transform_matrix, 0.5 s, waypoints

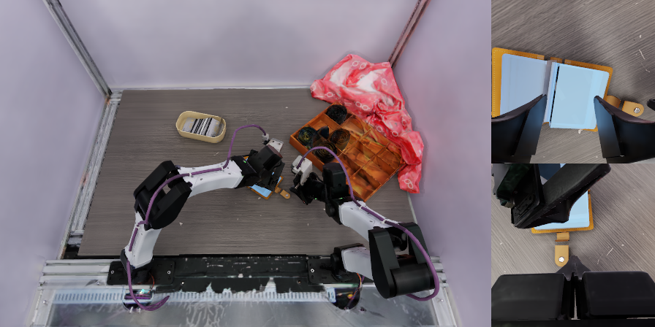R 261 -174 43, 53 67 -52, 78 -62 -1, 0. L 312 -79 27, 53 -29 -80, -47 -88 1, 68. Camera -158 -29 966, 49 1 -87, -1 -100 -2
right matrix: 0.331 0.783 0.527 0.261 0.407 -0.622 0.669 -0.174 0.851 -0.007 -0.524 0.043; gripper: 0.000
left matrix: 0.710 -0.465 0.529 0.312 -0.365 -0.885 -0.289 -0.079 0.603 0.012 -0.798 0.027; gripper: 0.068

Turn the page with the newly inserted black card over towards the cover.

right matrix: 0.330 0.778 0.535 0.256 0.401 -0.628 0.667 -0.172 0.855 -0.005 -0.519 0.039
left matrix: 0.627 -0.574 0.527 0.313 -0.487 -0.817 -0.309 -0.086 0.607 -0.063 -0.792 0.031
